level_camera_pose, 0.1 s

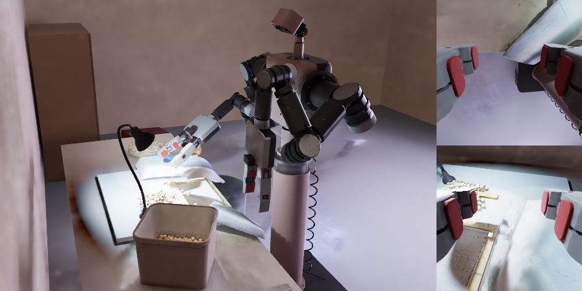R -217 749 1878, -71 53 -46, -53 3 85, 106. L 124 708 1419, -4 100 9, -28 -9 96, 106. Camera 851, 0 34 94, 100 0 0
R446687720429553454447503585106 L531677605496600509472491596106

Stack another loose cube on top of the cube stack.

L521682613488598515484483597105
